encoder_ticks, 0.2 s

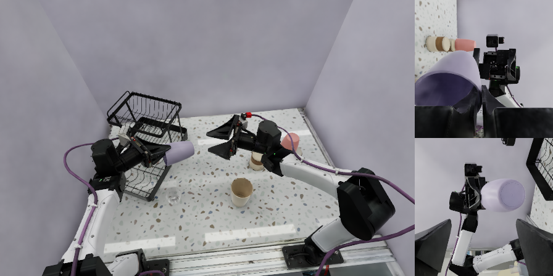R joints 28 89 57 31 -36 87, 331 19 311, 43 90 -2, 1 -3 -100, 87. L joints 5 67 48 5 54 -74, 320 175 312, 64 -76 -14, 3 -16 99, 5. Camera -108 56 873, 63 -3 -78, -9 -100 -3
2363,3063,2692,2403,1637,3043,87,2109,2806,2594,2109,2663,1202,5

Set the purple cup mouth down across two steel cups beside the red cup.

2382,3088,2675,2480,1655,3072,88,2087,2831,2585,2262,2649,1091,0
